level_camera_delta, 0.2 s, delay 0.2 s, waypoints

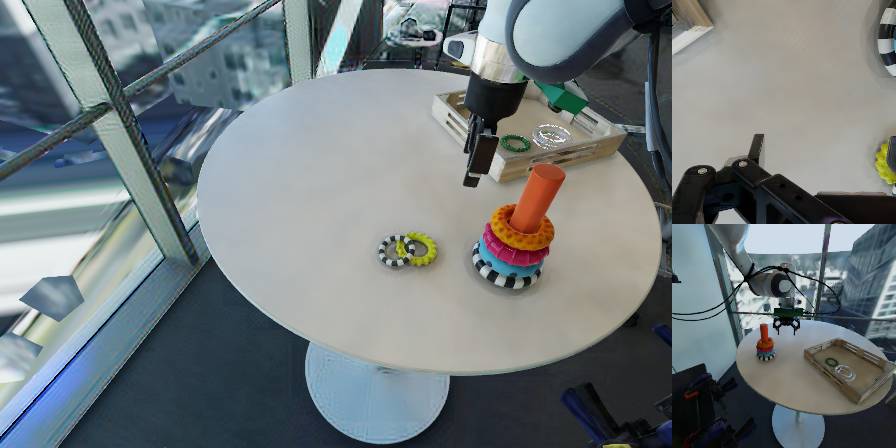R 225 400 507, 0 100 -1, -22 -1 -97, 88. Camera 499, 0 72 69, 100 1 0

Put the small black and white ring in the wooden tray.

R450503463503495502500
